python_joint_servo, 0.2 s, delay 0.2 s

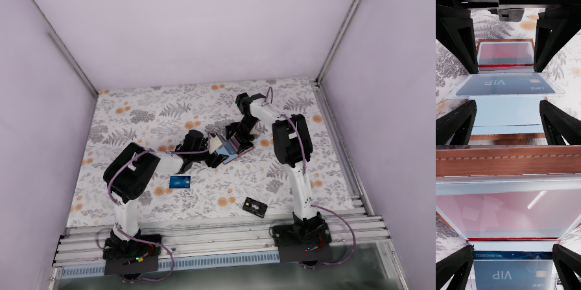R joints 19 134 106 -67 -27 79, 383 -97 24, -21 40 -89, -89 -46 0, 84. L joints -37 118 55 26 23 15, 355 -43 29, 36 -76 -54, -90 -44 2, 70. Camera -119 -12 912, 50 -1 -87, -7 -100 -2
right.servo_j([0.330, 2.338, 1.854, -1.170, -0.470, 1.384])
right.gripper.move(0.084)
left.servo_j([-0.646, 2.051, 0.962, 0.454, 0.400, 0.268])
left.gripper.move(0.070)

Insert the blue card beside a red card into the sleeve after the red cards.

right.servo_j([0.332, 2.327, 1.835, -1.161, -0.467, 1.393])
right.gripper.move(0.070)
left.servo_j([-0.654, 2.054, 0.992, 0.418, 0.366, 0.257])
